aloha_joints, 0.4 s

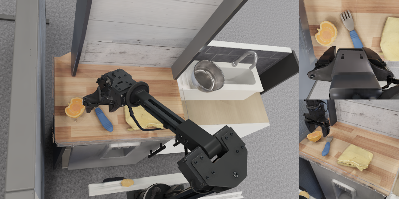R joints 28 5 28 2 55 23, 250 132 88, -2 1 -100, 2 -100 -1, 50. Camera -3 250 720, 38 -35 -86, -13 -94 32
[0.495, 0.085, 0.481, 0.040, 0.967, 0.404, 0.98]

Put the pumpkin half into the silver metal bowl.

[0.611, 0.228, 0.326, 0.023, 0.975, 0.959, 1.00]
